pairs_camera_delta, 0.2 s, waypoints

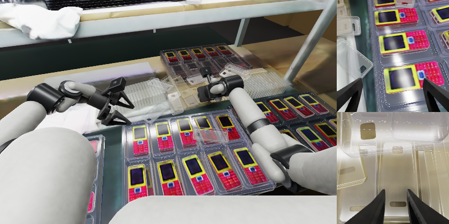R 157 -80 783, -22 3 97, 95 -24 22, 27. L -135 8 575, 77 43 47, 2 72 -69, 75. Base. Camera 535, 0 -70 -72

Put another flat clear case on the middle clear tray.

R: position x=+1 y=+5 z=+6 rotation rx=-0.8 ry=+0.3 rz=+0.6 grip=+1 | L: position x=+0 y=-1 z=+0 rotation rx=+0.5 ry=-0.3 rz=-0.2 | base forward=+0 left=+0 turn_left=+0.0
